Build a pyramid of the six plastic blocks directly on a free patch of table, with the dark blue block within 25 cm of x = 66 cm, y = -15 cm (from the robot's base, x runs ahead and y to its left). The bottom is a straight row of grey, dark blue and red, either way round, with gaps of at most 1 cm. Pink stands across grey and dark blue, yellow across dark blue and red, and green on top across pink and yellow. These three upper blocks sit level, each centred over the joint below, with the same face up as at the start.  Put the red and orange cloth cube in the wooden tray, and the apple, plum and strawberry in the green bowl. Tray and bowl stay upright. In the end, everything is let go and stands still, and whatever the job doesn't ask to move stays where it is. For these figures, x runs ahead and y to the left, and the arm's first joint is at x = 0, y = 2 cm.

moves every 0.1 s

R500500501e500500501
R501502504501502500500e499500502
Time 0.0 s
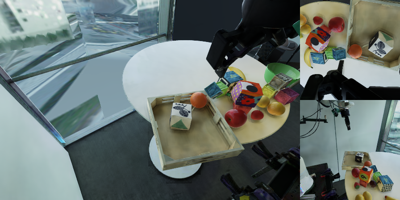C547 R541546315520594529408528473087e628464230

R502504509502505501500e498499505
R504507516504509502500e497498509
R505510524506513503500e496498513
R506513529507516503500e494497517
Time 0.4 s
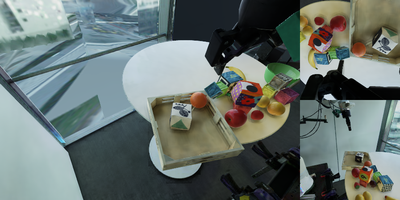C547 R543548319521593530405527482087e628464232

R506517532508518504500e493497520
R506519535509520505500e492497523
R507522537510522506500e491498525
R508525539510524506500e490498527
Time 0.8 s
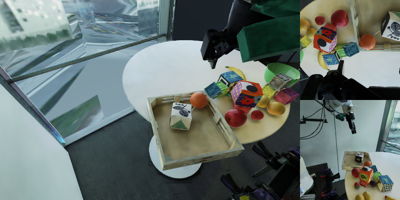C547 R546553330524591534403524505087e625463238

R509528539511524507500e489499528
R509530540512525508500e489500529
R510532540513525508500e489500530
R511534538513526509500e488501531
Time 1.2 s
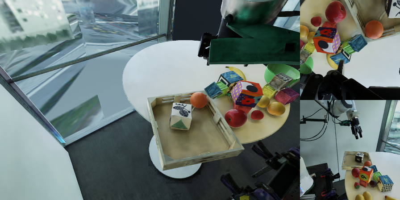C547 R550561342527588539406515532087e622463246

R511536536513525509500e488502531
R511538535513525510500e487503531
R512539533513524510500e487504530
R512540530512523510500e487505529
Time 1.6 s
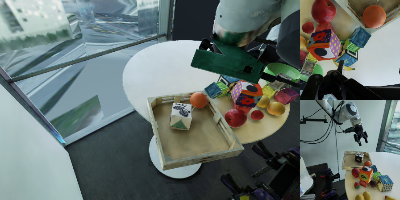C547 R554572353530585543417501556087e619464255

R512541527512522511500e487506528
R512540524511521511500e487507527
R512540521511519510500e488507526
R512538518510518510500e488508524
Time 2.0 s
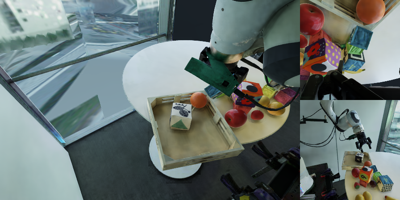C547 R559584360531583546431486571087e615466263

R511537515509517510500e489508523
R511535513508516510500e490508521
R511532511508514509500e491507519
R510529508507512508500e492507516
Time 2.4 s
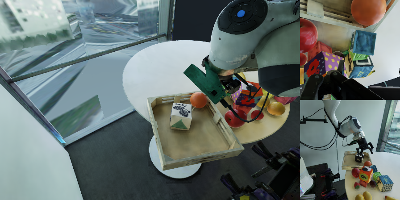C547 R563595364532582548445475580087e612468269

R508525506506510507500e493506513
R506521504504508507500e495505511
R504515503503506505500e496504508
R502510502503504504500e497502505
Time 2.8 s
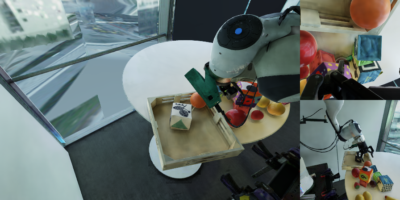C547 R565601365532582548453469583087e610470273

R501505501502502503500e499501502
R500502501
hold
hold
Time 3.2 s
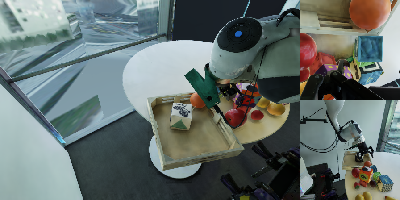C547 R565602365531582549455468583087e610470274

hold
hold
hold
hold
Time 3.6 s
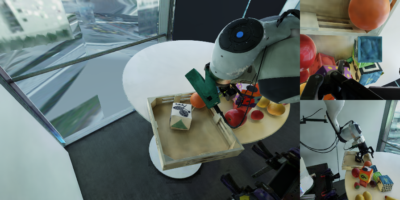C547 R565602366531582549455467583087e610470274

hold
hold
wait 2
R503510509499501499500
R506522518497502498500
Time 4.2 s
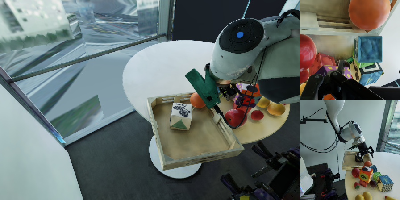C547 R566603366531582549456467583087e610471274

R506528522496503498500
R507537527496502498500
R508543530497501499500
R507540527
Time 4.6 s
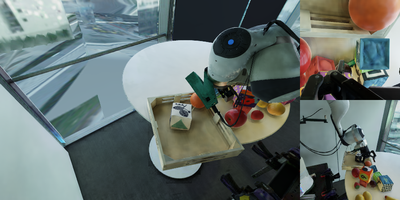C547 R570611371533582546457470585087e607474281

R505532522
R502524518
R498514513e490511512
R497508510e492507507
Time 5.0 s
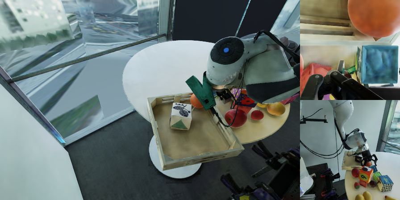C547 R572617374533583545457471585087e605478286

R497505508
R496504505
R495504504500500500460
R496505504500500500460
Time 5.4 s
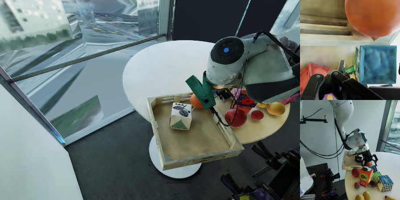C547 R571617375533582546457470585081e604478286

R497504504500500500460
R498504503499500500460
R499503502499500500460
R500502501499500500460
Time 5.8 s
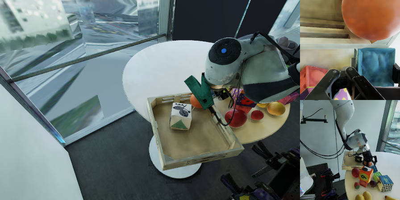C547 R571618376533582546456470585053e603479286

R500494500499500500460e497497494
R500487500499500500460e500494489
R500467499498500501460
R500449498496499503490
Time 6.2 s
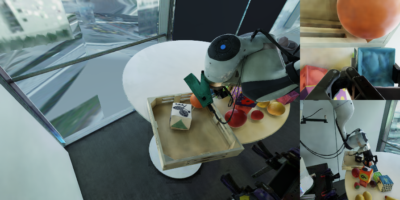C547 R570616377532584544459471586053e603478285

R502440503493499506490
R506437506491498509490
R511437515488498512490
R512439523485498514490
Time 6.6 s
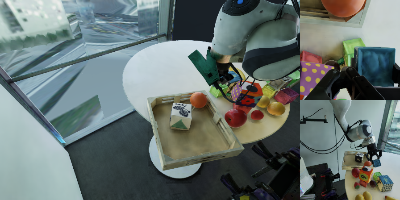C547 R569600381523590536463475589053e610473280

R510440529484498516490
R507441532484497516490
R504459519488497510490
R501476506492497505490
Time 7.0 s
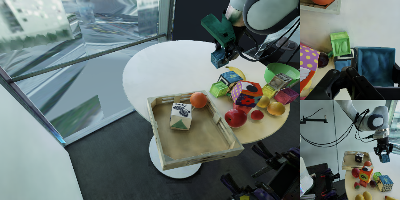C547 R572584392508597525467479592053e615471279

R498491495495497501490
R497499489496497500490
R499500489496498499490
R501499491496498499490
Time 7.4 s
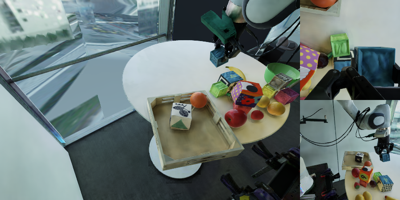C547 R571583392507597522465481592053e615471279

R503498494
R503497497
R502496499
R501496499
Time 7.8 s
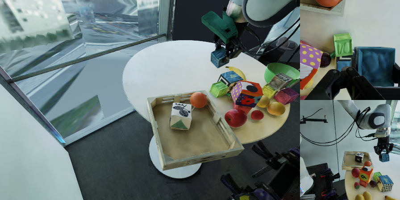C547 R571583391507598520464484592053e616471279

R500497498
R500498498
R500499498
hold
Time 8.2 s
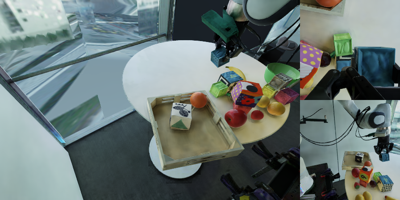C547 R571583391507598520464484592053e616471279

hold
hold
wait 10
R499502504e499502504
R499508513498501501490e496507514
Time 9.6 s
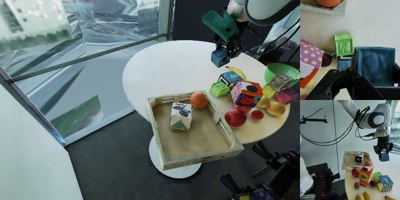C547 R571583390507598520464484592053e616471280

R498519526495501503490e493517530
R498532541491501505490e491529550
R499546556488500507490e490544569
R499559566485500510490e492558582
